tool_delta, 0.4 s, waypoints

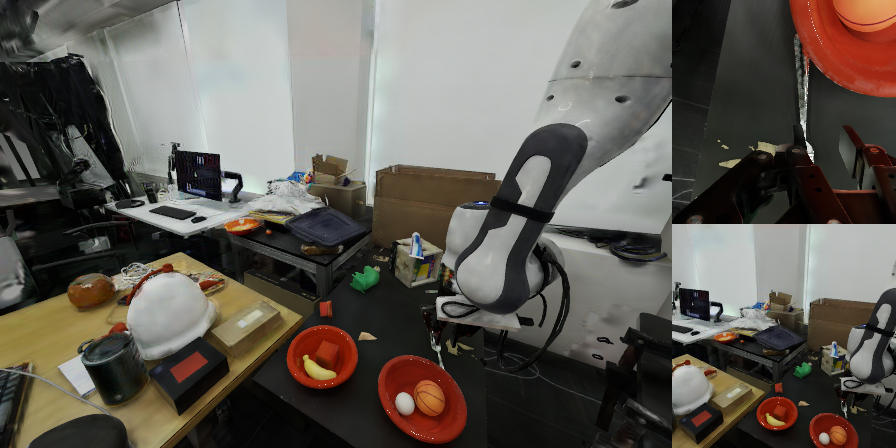R 270 465 433, 2 100 3, -98 1 22, 31. Camera 563, 0 36 93, 100 -1 0

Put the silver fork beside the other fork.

R479493496498503494500
